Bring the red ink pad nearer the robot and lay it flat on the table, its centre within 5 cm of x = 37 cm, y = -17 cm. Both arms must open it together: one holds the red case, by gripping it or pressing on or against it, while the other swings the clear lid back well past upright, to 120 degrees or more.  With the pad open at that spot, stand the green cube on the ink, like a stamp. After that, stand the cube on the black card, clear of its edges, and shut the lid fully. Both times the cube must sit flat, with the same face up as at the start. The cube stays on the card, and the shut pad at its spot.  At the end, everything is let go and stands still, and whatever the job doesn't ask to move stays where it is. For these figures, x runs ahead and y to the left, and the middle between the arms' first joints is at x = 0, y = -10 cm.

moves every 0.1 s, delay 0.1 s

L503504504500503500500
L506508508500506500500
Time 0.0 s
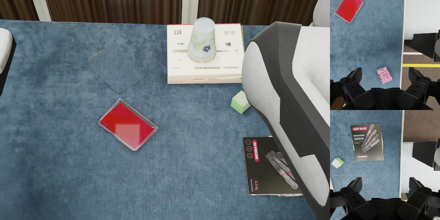C557 R551651337497600500495500400085e547567218 L425651343500600501496501400085e422567224

L514521519500515500500
L522534528499523500500
L532551540498531500500
L538562547497537501500
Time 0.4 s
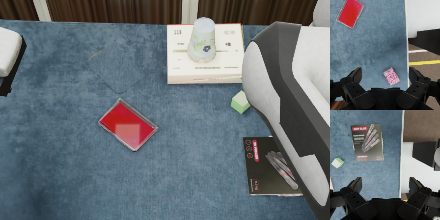C557 R551651337497600500495500400085e547567218 L428654348500600504482504402085e421565229

L540569553496541501500
L540570556496543501500
L539569560496543501500
L539568562496543501500
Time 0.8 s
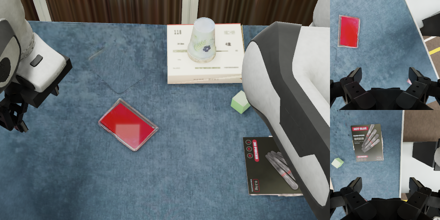C557 R551651337497600500495500400085e547567218 L441671361501600504445503416085e422560251

L539569563496543501500
L540569563496543501500
L540570563497543501500
L541571563497543501500
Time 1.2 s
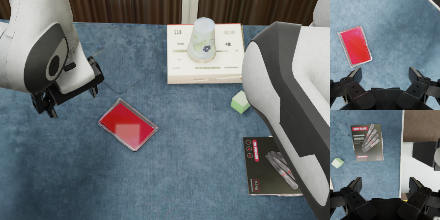C557 R551651337497600500495500400085e547567218 L452689376500600502415501448085e428561279

L540567559497536500500
L538564554498530500500
L532556547498520500500
L526550540499512500500
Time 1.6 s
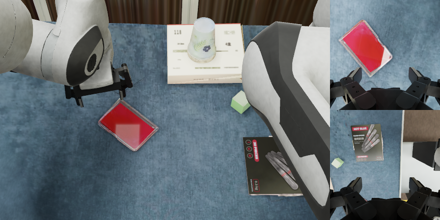C557 R551651337497600500495500400085e547567218 L463706390500600501402500480085e435571301

L519540532499507500500
L515532526500504501500
L510521518
L507513511
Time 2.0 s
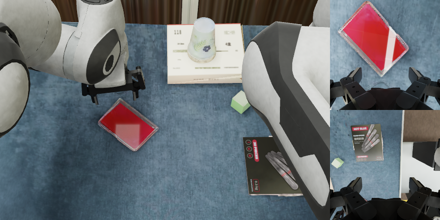C557 R551651337497600500495500400085e547567218 L468716398500600500401500487085e439579312

L504508507
L502506504
L502506503
L501506502
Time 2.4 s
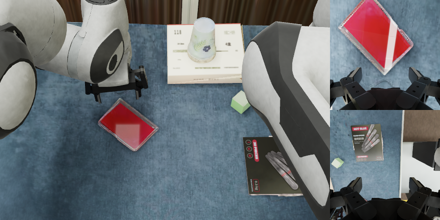C557 R551651337497600500495500400085e547567218 L470717400500600500401500487085e440581314

L501506502
L501505502
L501503502
hold
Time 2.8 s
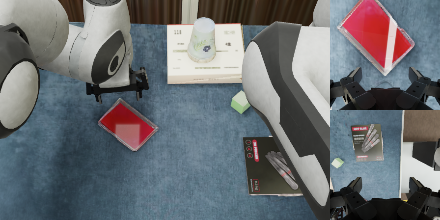C557 R551651337497600500495500400085e547567218 L470719400499600500401499488085e440582315

hold
hold
L498499500
L498499499
hold
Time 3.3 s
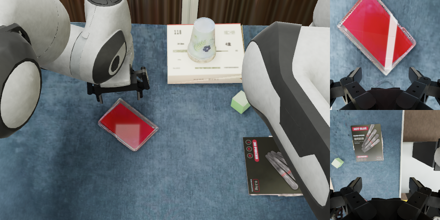C557 R551651337497600500495500400085e547567218 L470719400499600500401499488085e441582315

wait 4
L499504498
L498510497
L498515496
L498520496
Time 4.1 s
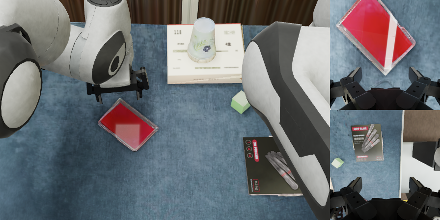C557 R551651337497600500495500400085e547567218 L470720400499600500401499488085e441582315

L498520497
L499517498
L499512499
L500506499
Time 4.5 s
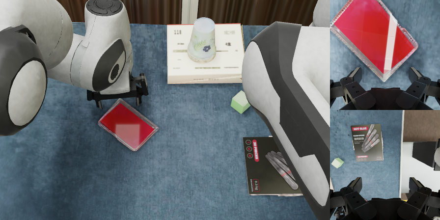C557 R551651337497600500495500400085e547567218 L469724399499600500401499488085e441584317

L501499497
L502494495
L503494489
L504494484
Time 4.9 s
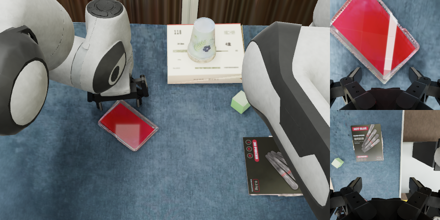C557 R551651337497600500495500400085e547567218 L470725399499600500401499488085e442585317

L508494476500497499500
L512494470500493499500
L516494465500490499500
L518494463500489499500
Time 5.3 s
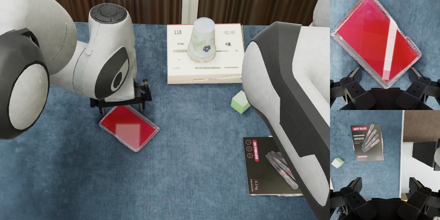C557 R551651337497600500495500400085e547567218 L472725395499600500401499484085e443583315

R500506503501496500460 L519494463500488499500
R500512506501492501460 L519494463499488499500
R499527514502481502460 L519494464499488499500
R499543521503471503460 L519495465500487499500
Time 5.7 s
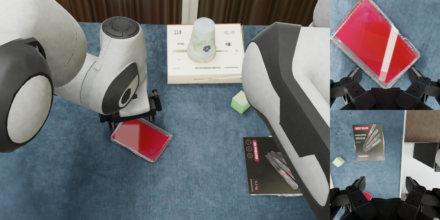C557 R551651338497600502499502400068e548567219 L478725386499600500403499474085e445580311

R498557526503464503460 L520495467500487499500
R498565529503460503460 L521495467500487499500
R499568530503458502460 L522495468499487499500
R499568531503457502463 L523495469499487499500
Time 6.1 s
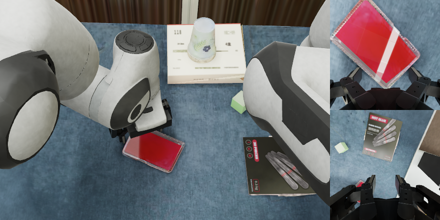C557 R551664345493600506532508405032e552563228 L485725377498600500407499463085e448579308

R499567532504457502472 L524496470499487498500
R499566532504457502481 L524496471500487498500
R498566533504458503490 L524498472500487498500
R498566534503458503500 L523498473500487499500
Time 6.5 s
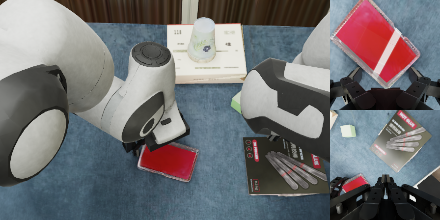C557 R551682353487599508568514428001e555560247 L493725370499600500412499452085e452578304

R499564536504459502500 L518499478499489499500
R501563538504459501500 L513499483499492499500
R502553534503467499499 L506498489499495499500
R503544528502474499499 L501498493499496499500
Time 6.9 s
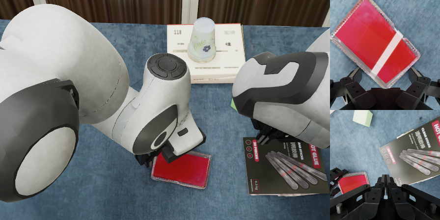C557 R550697361480598506590521461001e552560268 L499725364499600500417499444085e454577302

R503529521501484498499 L498498494499497499500
R502518514501491499499 L498498495
R500509510501495499499 L499498494
R499505506 L499498494
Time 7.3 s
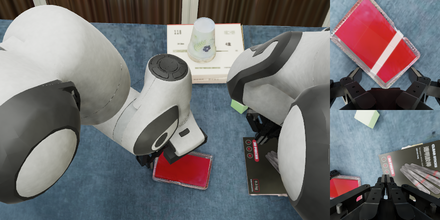C557 R551705365480598504595520476001e547563281 L499725364499600500418499443085e455577302

R498504505 L499497495
R498504504 L499497496
R499505503 L499498497
R500505502 L500498499
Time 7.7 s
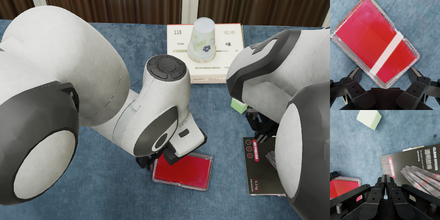C557 R551705366480598504595521478001e547563282 L499725363499600500419499441085e455577301

R500504501
R501502501
hold
hold
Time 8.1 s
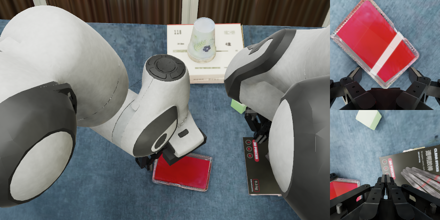C557 R551707367480598504596520479001e546564283 L499725363500600500419499442085e454576301

hold
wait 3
R495500499500501501499 L499495502
R490500500500501502499 L498489503
R476503502500501505499 L498476502500501499460
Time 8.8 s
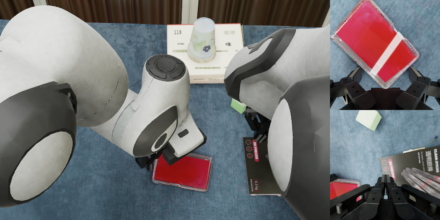C557 R551707367480598504595521478001e546564284 L499724363500600500419500442085e454576300

R463505503500500507499 L497464501500502499460
R452508504500499509499 L496464488499513492460
R446510505500499510499 L494468476498524486460
R443512506499499510499 L491478466497531482460
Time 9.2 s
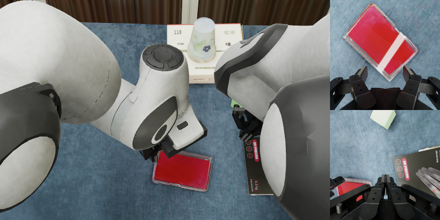C557 R541707368473596506593528477001e544565285 L500717363504600500415504448061e450573297

R460510505499499507499 L489487469498527484460
R460510506499499507499 L490492470500528484460
R474506505499499505499 L494494476501524487461
R467507506499499507499 L497494473501527485470
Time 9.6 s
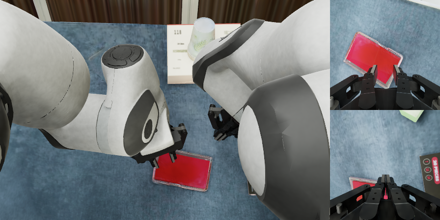C557 R528710370466594507591535478001e541566288 L498713355521598493406518473026e442568294

R475505504499499506499 L499494478501523487479
R465506504499499508499 L499492471500530482487
R464510503499499507499 L504497472499528484500
R462514503499499506499 L509503472498526484500
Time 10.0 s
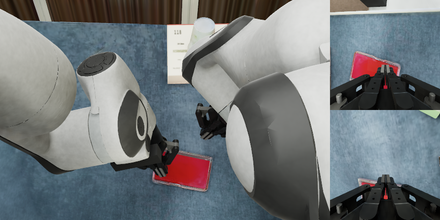C557 R521711371462592508589539478001e539568290 L497713349531594488405530494002e439567293

R467519502498499504499 L513511480499518489500
R473522502498499503499 L517518487498510493500
R484522503 L515521493498505496499
R491520504 L512522498498502498499
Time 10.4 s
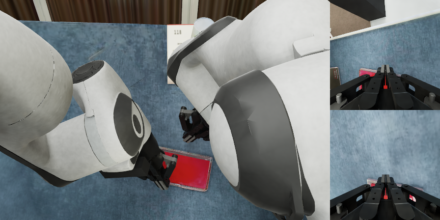C557 R511716371457590507587543477001e535570294 L499715341538590479410541514002e438567294

R496516504 L510518503e493515530
R498511505 L509515506e490514528
R498507504 L509510507
R498503504 L507506507
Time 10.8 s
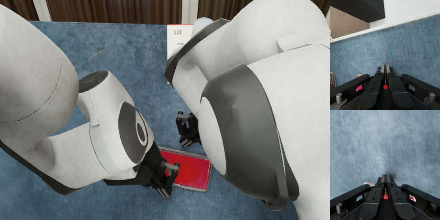C557 R510720371457590506587543477001e534573298 L499720340538590478410542514002e438570299

R498501504 L508503507
R498501504 L508502506
R499501503 L508501506
R499501503 L507502505
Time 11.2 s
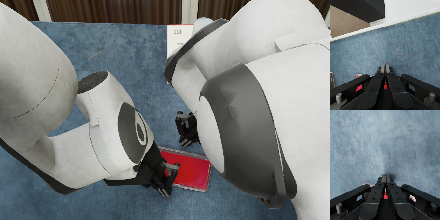C557 R509721372457590506587544477001e533573299 L500720340539589478411542514002e437571301

L506502505
L504502504
L502502502
hold
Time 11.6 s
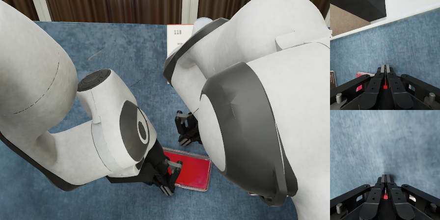C557 R509721372456590506587544478001e534574299 L501721341539589478411543514002e436572303

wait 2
L499498499
L499498499
L499498499
L499498499
L499498499
L499498499
R500500497 L499499499
R499500495
R499500492
R498500489
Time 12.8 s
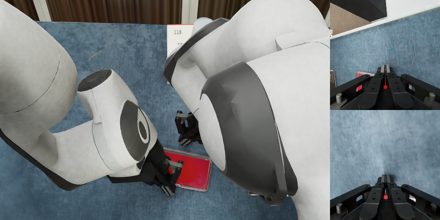C557 R509721372456590506587544478001e534574299 L502721341540589477411543514002e436572304

R499500486 L499500499e491501504
R499500483 L499501498e489502505
R499499482 L498501498
R499499480 L498503499
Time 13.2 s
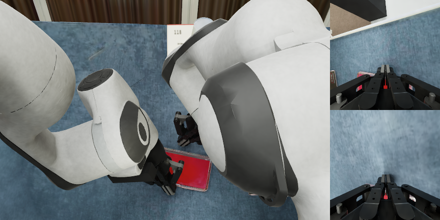C557 R508721372457590507587544478001e534574299 L502720341539589478411543514002e435572304

R499499480 L499504500
R499499481 L501504500e494504508
R500499482 L503503502
R500500483 L503502504
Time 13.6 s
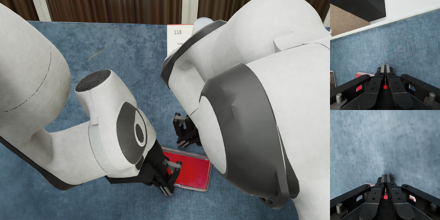C557 R508721371457590508587544478001e533573299 L501721341539589478411542514002e434572304

R500500483 L503502507
R500500483 L504501510
R500500484 L505500512e491506510
R501500488 L505500512e490507511
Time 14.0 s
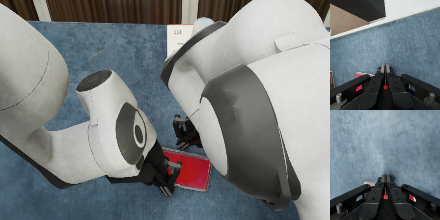C557 R508721370457590507587544478001e534573298 L501721342539590478410542514002e432573306

R501500492 L504497510
R499500495 L503495510
R498500496 L504488512
R498500496 L504481513
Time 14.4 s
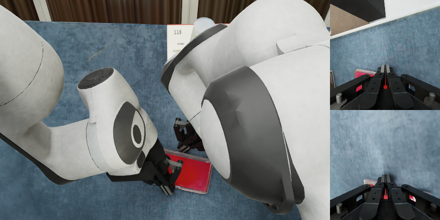C557 R509721368457590507587543477001e534572297 L501721342538589477410542514002e431573307

R498500497 L504471517
R498500498 L504462520
R498500498 L505455527
R498500498 L506451533503500499499
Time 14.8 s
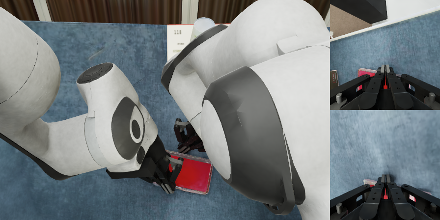C557 R509721368457590507587543478001e534572297 L502717342539589475411543513002e430572304

R498500498 L508452541504499499499
R497500498 L509455548504499499499
R497500498 L508463549504499499499
R496500498 L507470549504498498499
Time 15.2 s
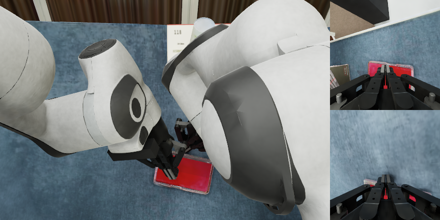C557 R509721368457590507587543477001e534572297 L503707346538589474410542514002e431568297

R495500497 L505481540504498498499
R495500497 L502490529502498498499
R497500500 L501498514e495504509
R498500503 L502501506
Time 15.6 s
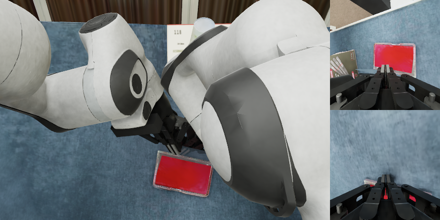C557 R508721366457590506587543478001e534572297 L505701356539590479411542515002e431567296

R499500505 L503500503
R500500506 L504499503
R500500506 L504498503
R500500506 L503498502
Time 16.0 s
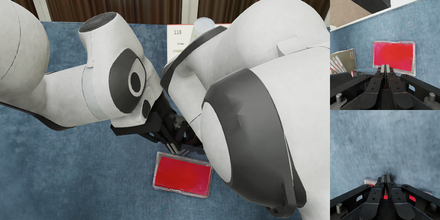C557 R508721366457590506587543478001e534572296 L505701357540589478411543514002e430568298

R500500506 L502498500
R500500506 L500499499
R500500506 L499499498
R500500506 L499499498
